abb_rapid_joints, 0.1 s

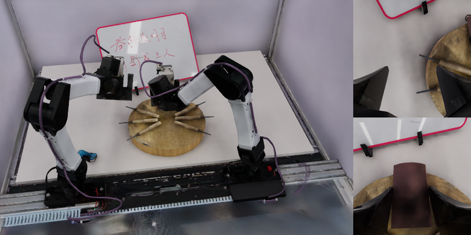R joints 48 109 57 20 46 24, 385 -40 81, 92 -4 -38, -4 -100 1, 66. L joints -28 84 53 -11 -12 -10, 356 147 130, 74 -17 -66, -22 -98 0, 84. Camera -739 62 1041, 72 -10 -69, -13 -99 0
T_ROB_R: MoveAbsJ [48.1,109.0,56.5,19.7,46.1,24.0], vmax, fine, tool0;
T_ROB_R: g_MoveTo 66.2;
T_ROB_L: MoveAbsJ [-28.3,83.6,53.2,-11.4,-12.0,-10.2], vmax, fine, tool0;
T_ROB_L: g_MoveTo 84.4;

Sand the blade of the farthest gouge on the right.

T_ROB_R: MoveAbsJ [48.0,110.6,55.5,21.9,45.8,24.2], vmax, fine, tool0;
T_ROB_R: g_MoveTo 46.4;
T_ROB_L: g_MoveTo 84.7;
